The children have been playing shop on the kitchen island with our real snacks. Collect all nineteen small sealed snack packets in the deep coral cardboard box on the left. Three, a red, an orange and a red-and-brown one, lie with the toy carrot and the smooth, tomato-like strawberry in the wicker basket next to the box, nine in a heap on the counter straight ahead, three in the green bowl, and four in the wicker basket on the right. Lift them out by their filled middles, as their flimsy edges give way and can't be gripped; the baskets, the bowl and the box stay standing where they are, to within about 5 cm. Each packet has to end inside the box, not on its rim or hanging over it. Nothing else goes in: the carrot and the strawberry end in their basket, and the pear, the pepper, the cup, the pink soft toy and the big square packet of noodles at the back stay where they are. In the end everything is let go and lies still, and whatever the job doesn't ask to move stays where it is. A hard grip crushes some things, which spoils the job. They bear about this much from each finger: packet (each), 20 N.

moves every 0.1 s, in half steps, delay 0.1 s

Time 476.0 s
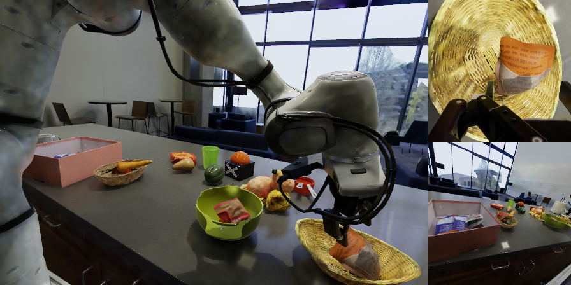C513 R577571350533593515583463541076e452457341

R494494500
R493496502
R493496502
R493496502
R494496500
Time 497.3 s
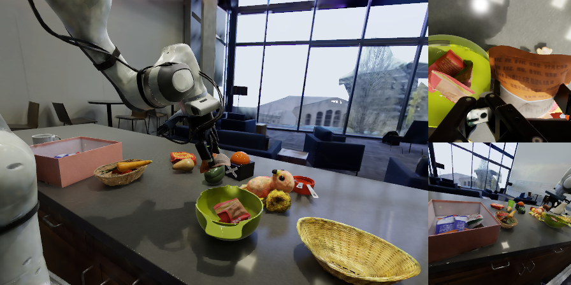C513 R499552411534593516519476595063e407444320

R429492537488484498500
R442492532490488499500
R440490534490486499500
R439490535490484499500
R431492539488482498500
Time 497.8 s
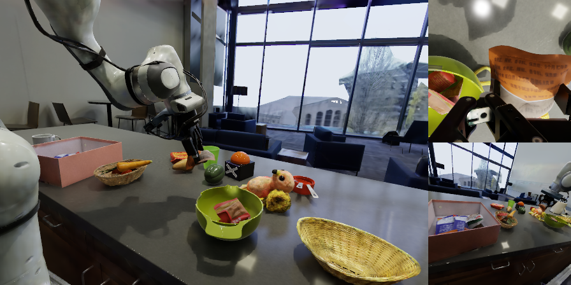C513 R486552419533593516507480598063e405444319

R443492533490486499500
R442492535488486498500
R439490538488486498500
R433490546488482498500
R448486540490486499500
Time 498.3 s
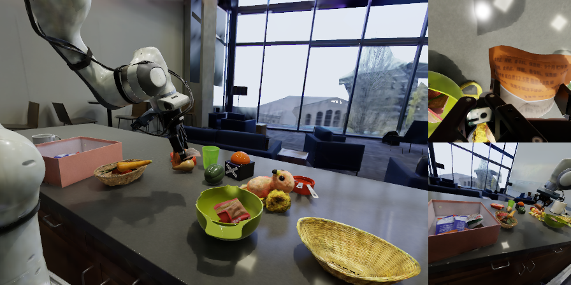C513 R472553426532593516494485599063e404444320

R447486544488486498500
R445486547488486498500
R435488555488484498500
R448490550490486499500
R447494554490486499500
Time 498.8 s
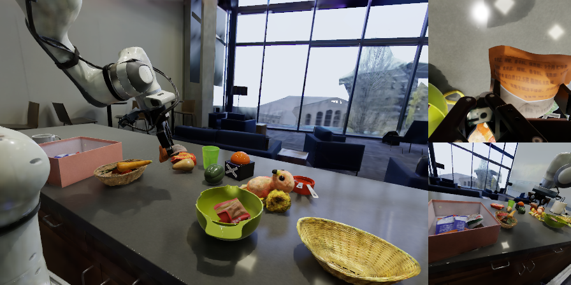C513 R459552433532593516482489598063e403444321

R444496557487484500500
R436496564487482500500
R447496557487486500500
R446496559487486500500
R441496561487484500500
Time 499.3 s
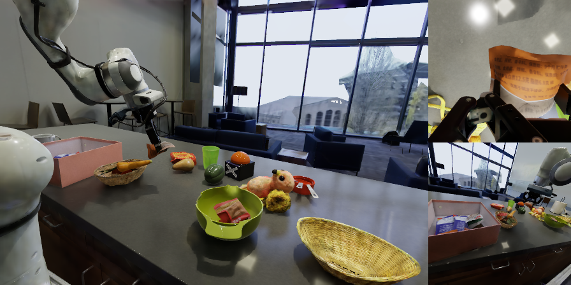C513 R447552441531594516471494595063e404444324

R433496567487482500500
R446496559487484500500
R444496560487484500500
R443498562487482500500
R433498567486480498500
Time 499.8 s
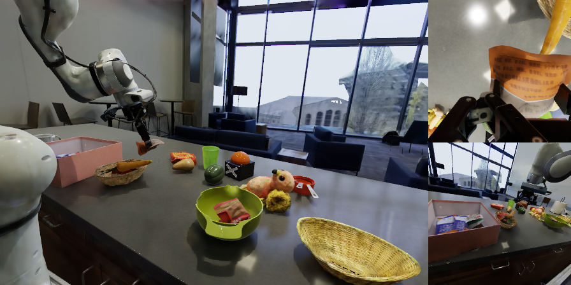C513 R434551449531594516460498592063e405444330

R444498557487482500500
R441498561487482500500
R439498564487480500500
R432498568486478498500
R444498560487482500500
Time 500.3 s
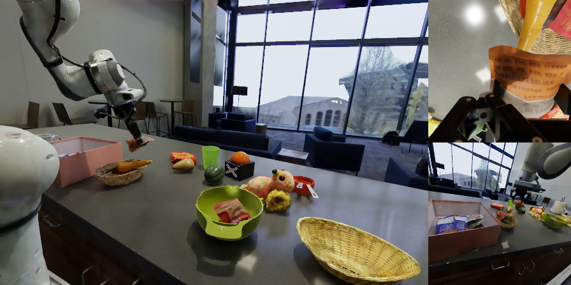C513 R421551457530594516449502586063e406444337

R440500562486480498500
R438500565486480498500
R429500569484478500500
R440500562486482501500
R439500564486480501500
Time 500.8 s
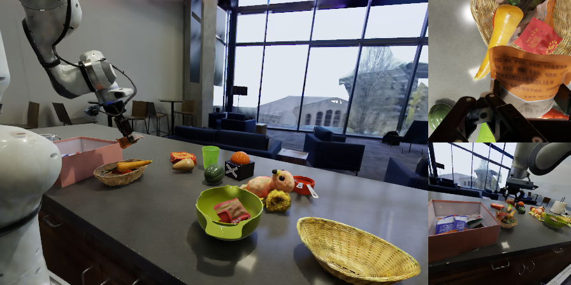C513 R408551465530594515439507579063e407446345

R439500566487478500500
R430500571486476498500
R441502561487482500500
R437502562486482501500
R436502567484480500500
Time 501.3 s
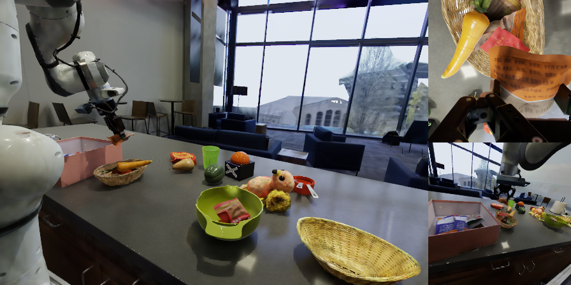C513 R396551474529595515430510571063e407449355

R430502571484476500500
R440502562487480500500
R436506564487480500500
R435506565486480498500
R428504570484478500500
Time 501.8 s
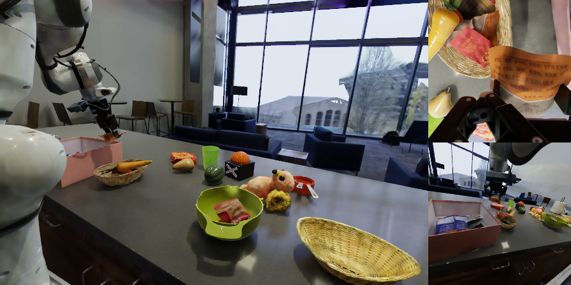C513 R384551482529595515421514560063e406454365

R440504562486482501500
R439506564486482501500
R439508566487480500500
R430510571486478498500
R440510562487482500500
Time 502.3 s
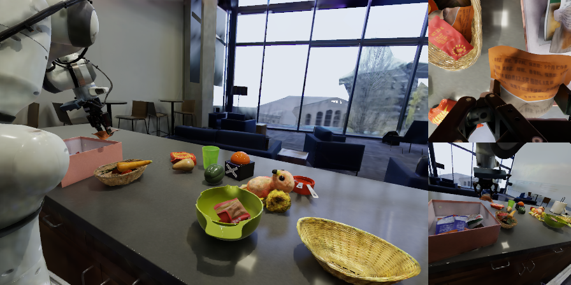C513 R371551491528595515415518549063e403461375

R443530559484482500500
R448550558484480500500
R447564560484478500500
R463556550487482500500
R478570539489490501500
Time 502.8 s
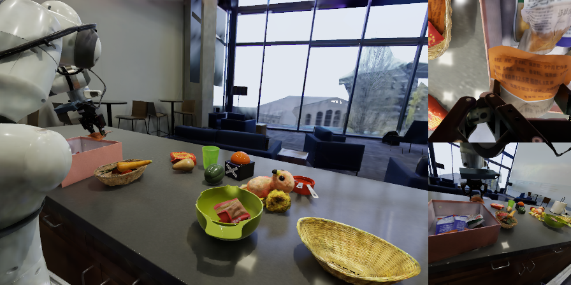C513 R359557498527595514409520537063e398470384

R494576529492494501500
R504580524493498499500
R505576522
R505556522
R503546521
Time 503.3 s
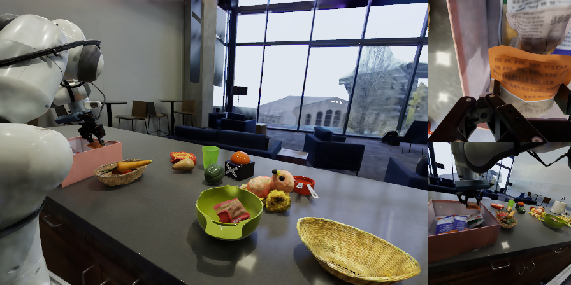C513 R357570499527596511408522534063e397477390

R505538519
R505536519
R507536519
R509536518
R507534516
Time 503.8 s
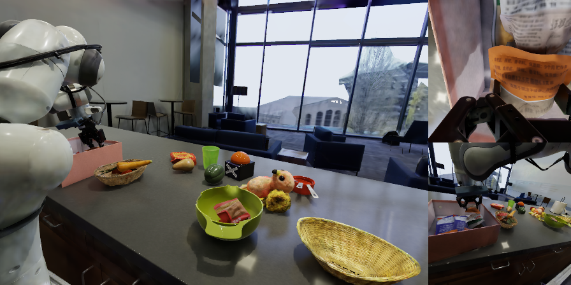C513 R357574500527596511408522533063e396479391

R507532516
R507532514
R505532512
R504530511
R504526511
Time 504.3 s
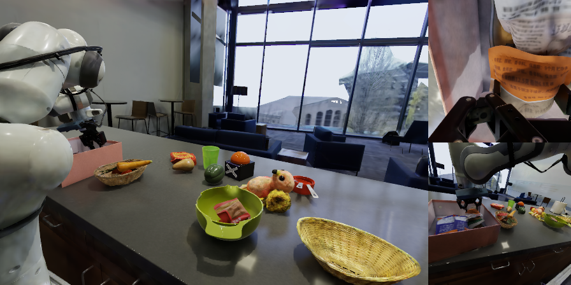C513 R357577501527596512408522533063e396480392

R504524508
R504522508
R504522508
R504522508
R504520508
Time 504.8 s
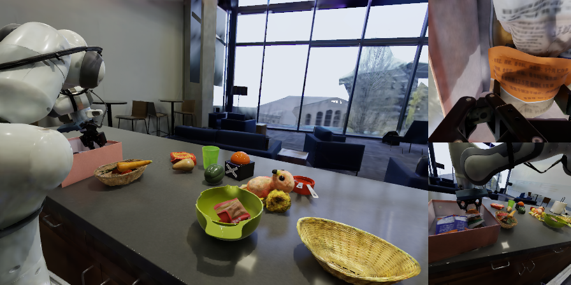C513 R358578501527595512408522533063e396481393

R499516507
R499510504
R496504502
R496500499
R495496496
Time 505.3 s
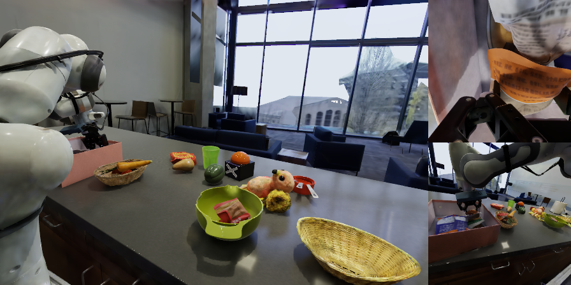C513 R358580502527596511409522534063e396483394

R497494495
R498494496
R501494496
R501496496
R501496496
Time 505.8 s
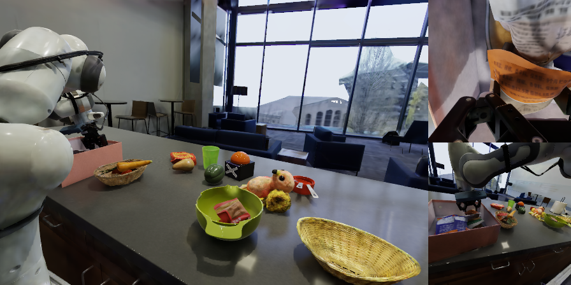C513 R357580502527596511409522534063e395483394

R504496495
R504496495
R504496495
R505496497
R505496497
R505496497
R505496497
R504498498
R504498498
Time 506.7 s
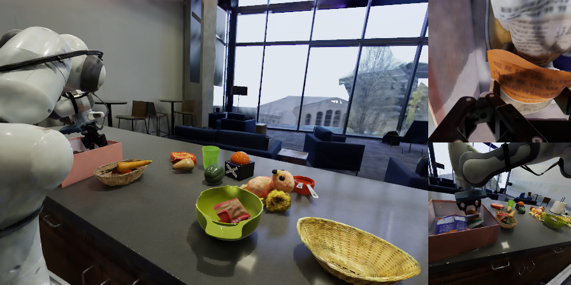C513 R357580502527596511409522535063e395483394

R503506500
R503512500
R501518498
R501520498
R498524499
R497528500
R497534500
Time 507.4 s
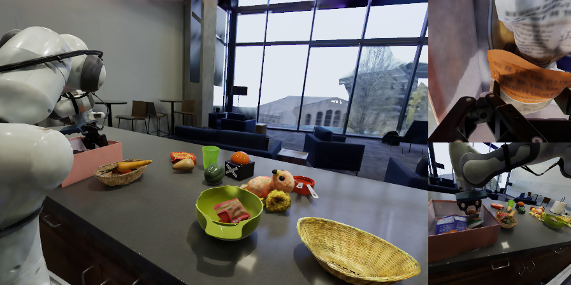C513 R358581502527596510409522535063e395483394

R494538500
R493540502
R492542504
R489542504
R488544505
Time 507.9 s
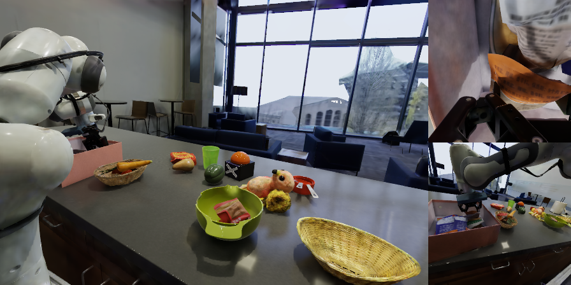C513 R359583501528596509409523535063e395483394

R486546504
R486542504
R500500500500500500500
R500500500
hold
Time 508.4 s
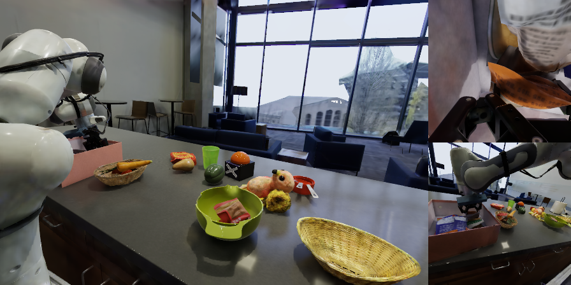C513 R360585502528596509409523535063e395484395

hold
hold
hold
R498502499500500500516
R498502499500500500516
R496492499500500500514
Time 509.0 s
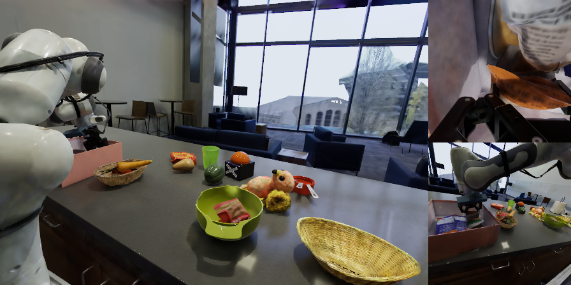C513 R360585501528596509409523535074e395484394

R493484499500500500505
R496456499
R498428499
R505390494502498501510
R511362491502496501510
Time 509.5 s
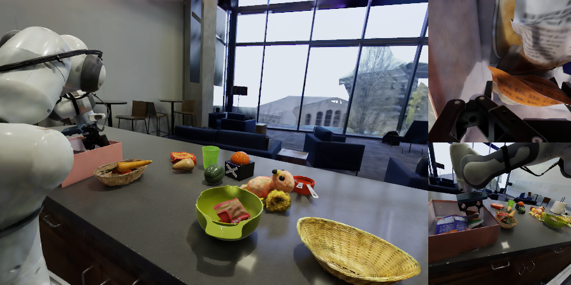C513 R360578501528596508410523536080e396480392

R534358471499494502508
R558364452497492503500
R577406439496490505500
R589446428496490505500
R588476423496490505500
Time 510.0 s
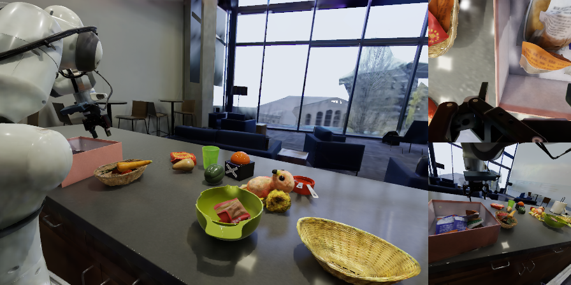C513 R369555495526596507409522534088e400468383

R564494439499492504500
R559500439502490504500
R559500439502490504500
R565500435503488505500
R556496445503490505500
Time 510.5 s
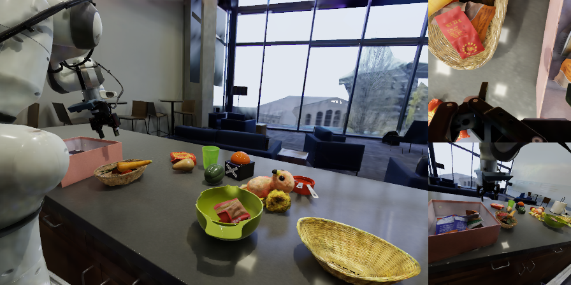C513 R382555484524597505407521531088e405459372

R559494442503490505500
R560494441503490505500
R565496437503488505500
R555496450505490504500
R559494448506490502500
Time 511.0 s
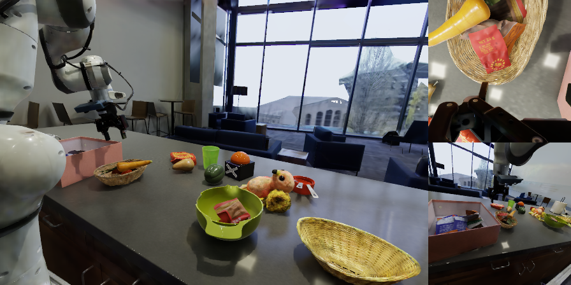C513 R394555474521598504406519528088e408452362

R562494448505490504500
R569494443505488504500
R557494454504490501500
R561494452504490501500
R561494449506490502500
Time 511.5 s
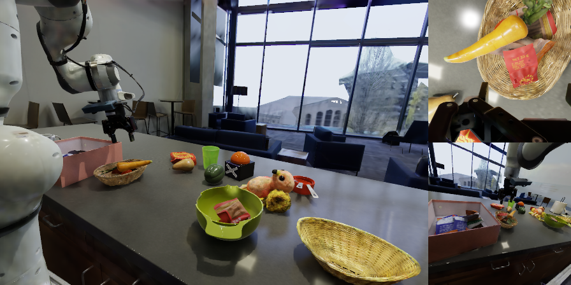C513 R405555464519598503405518526088e409448351

R568494444505488504500
R557494457506490502500
R560492454506490502500
R560492454506490502500
R568494447506488502500
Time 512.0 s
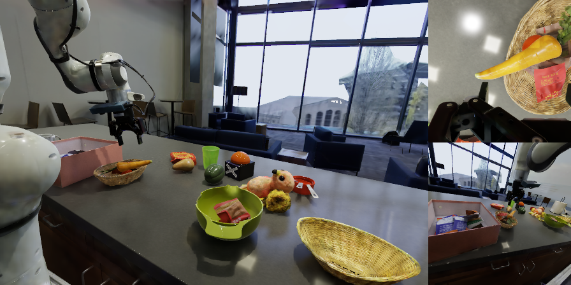C513 R417555455516599502404515523088e408445342

R557494459506490500500
R560494456506490500500
R561494455504488501500
R568494450506488502500
R559494461507490501500
